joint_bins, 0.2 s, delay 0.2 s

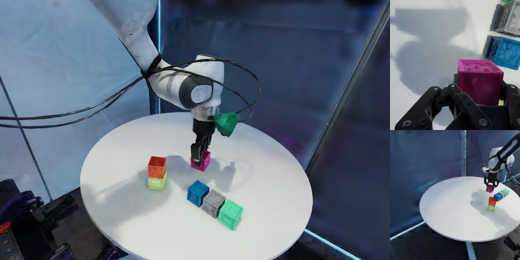R joints -16 37 3 -104 -5 142 -112, 633 -153 114, 1 -3 -100, -97 -23 0, 54. Camera 189 -421 509, 73 50 -47, 60 -79 9

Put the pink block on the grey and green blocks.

118 130 125 132 131 126 124 39
